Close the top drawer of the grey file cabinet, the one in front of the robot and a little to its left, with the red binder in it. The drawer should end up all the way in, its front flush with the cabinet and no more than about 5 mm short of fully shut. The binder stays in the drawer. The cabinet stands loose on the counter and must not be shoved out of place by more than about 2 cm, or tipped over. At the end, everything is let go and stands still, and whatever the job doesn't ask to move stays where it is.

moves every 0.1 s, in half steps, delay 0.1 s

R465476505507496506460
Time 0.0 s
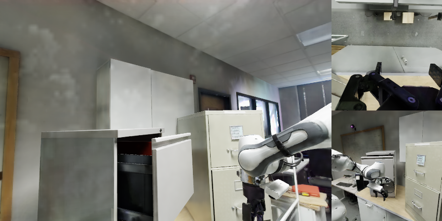C494 R576604412496600496424495435088e621502308

R433452509511492513460
R401424513520486524460
R385402513527482532460
R394400511529480533460
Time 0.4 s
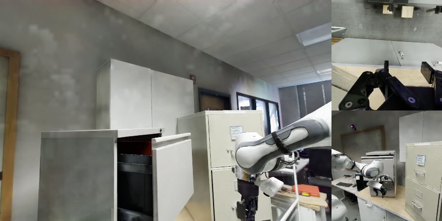C494 R568599414491600501427494431059e622502307

R407406506527480532460
R418416503525480531460
R422422504525478531466
R422426506527478532475
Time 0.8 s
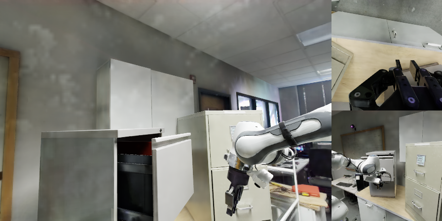C494 R553586415476596513435494424020e628505304

R422430506526478534485
R420436505524478533495
R420440505522478533500
R419446509523480531500
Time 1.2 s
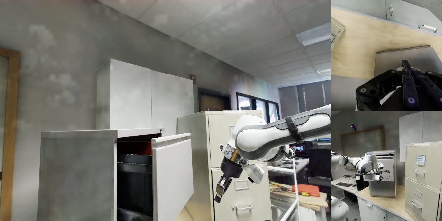C494 R541576417461589522444495417000e633507304

R416450511521480529500
R415458516520482526500
R413464522519484524500
R415478533515486521500
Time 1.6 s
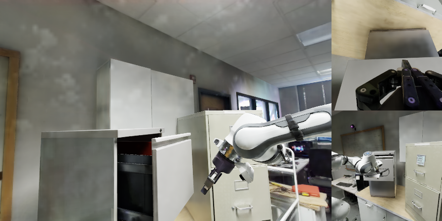C494 R529568418447580527452498412000e636507308

R417488540514488516500
R429494541510492511500
R437494541505494505500
R448492540
